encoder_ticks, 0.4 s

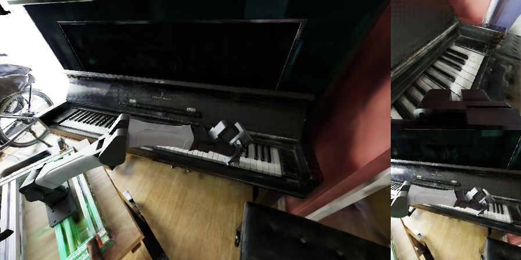R joints -31 162 140 -17 0 0, 585 -348 2, 66 -40 -63, -50 -86 1, 0. Camera 229 -495 537, 48 54 -69, 72 -69 -4
1699,3889,3637,1854,2048,2043,0

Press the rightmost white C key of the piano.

1712,3716,3458,1852,2050,2047,0
